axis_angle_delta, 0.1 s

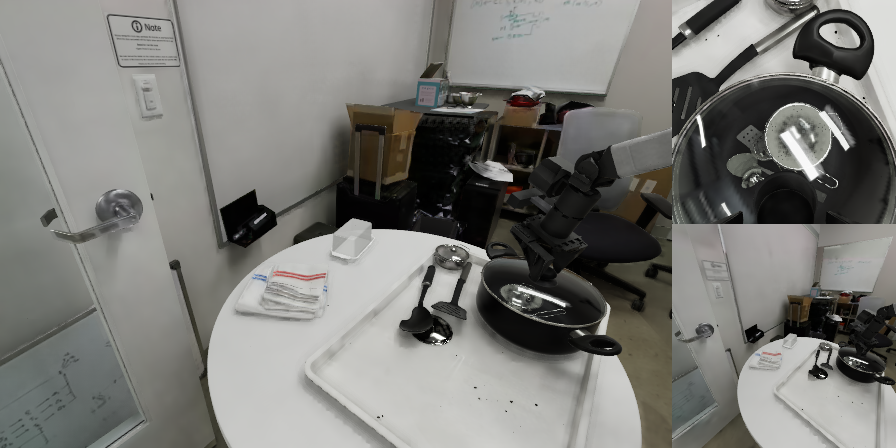R 434 -166 154, 26 -10 -96, -34 -94 0, 71. Camera 346 590 579, 62 -64 -46, -71 -70 1

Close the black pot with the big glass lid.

position: -1.1 0.4 5.1; rotation: -0.47 -0.88 -0.03 0.7; gripper: 7.0
